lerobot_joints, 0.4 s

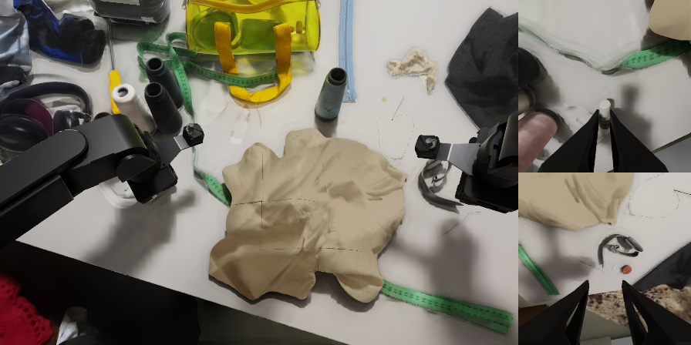R joints -62 49 72 -77 -59 42 81, 473 -328 103, 6 -13 -99, 93 -34 11, 49. L joints 60 -32 -81 73 64 -15 -71, 493 171 29, 4 -7 -100, -83 -55 0, 15. Camera 283 -14 632, 36 2 -93, 3 -100 -1
{"right_j1.pos": -61.9, "right_j2.pos": 49.3, "right_j3.pos": 71.6, "right_j4.pos": -77.4, "right_j5.pos": -58.5, "right_j6.pos": 41.6, "right_j7.pos": 80.8, "right_grip.pos": 49, "left_j1.pos": 60.2, "left_j2.pos": -32.0, "left_j3.pos": -80.6, "left_j4.pos": 72.6, "left_j5.pos": 64.0, "left_j6.pos": -15.2, "left_j7.pos": -70.8, "left_grip.pos": 15}

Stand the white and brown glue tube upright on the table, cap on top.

{"right_j1.pos": -61.9, "right_j2.pos": 49.3, "right_j3.pos": 71.6, "right_j4.pos": -77.4, "right_j5.pos": -58.5, "right_j6.pos": 41.6, "right_j7.pos": 80.8, "right_grip.pos": 50, "left_j1.pos": 54.9, "left_j2.pos": -41.4, "left_j3.pos": -75.4, "left_j4.pos": 80.7, "left_j5.pos": 61.3, "left_j6.pos": -18.0, "left_j7.pos": -49.9, "left_grip.pos": 8}
